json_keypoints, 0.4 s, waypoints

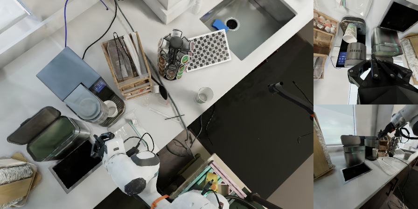R 590 124 301, 75 11 -65, -17 99 -2, 0. Camera 395 -52 1188, 14 -13 -98, -66 -75 1
{"arm": {"points": [500.0, 110.0, 378.6, 592.0, 113.7, 301.0, 588.7, 133.5, 300.6]}}

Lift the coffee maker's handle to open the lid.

{"arm": {"points": [504.5, 68.8, 377.3, 600.9, 71.2, 305.2, 598.2, 91.1, 305.1]}}
